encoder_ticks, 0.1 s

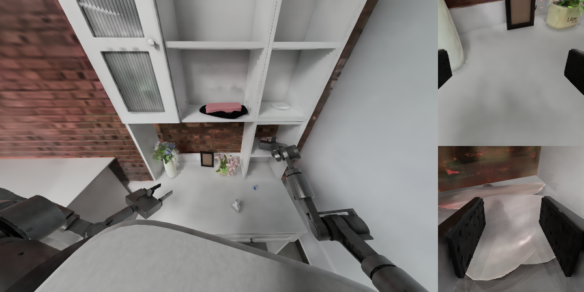R joints 154 -98 -108 -46 -18 45 32, 866 -175 286, 94 -6 -34, -6 -100 0, 42. L joints -75 -18 166 -123 86 63 -125, 398 443 142, 91 -24 -35, -26 -97 0, 94. Torso joints 273. Base. Head 14 37. Camera 54 14 803, 77 20 -60, 25 -97 0
3799,932,821,1523,1841,2564,2407,42,1190,1845,3935,654,3031,2768,620,94,273,0,0,2048,2210,2470

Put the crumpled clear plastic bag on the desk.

3788,927,823,1496,1822,2592,2419,42,1190,1845,3935,654,3031,2768,620,94,273,0,0,2048,2209,2470
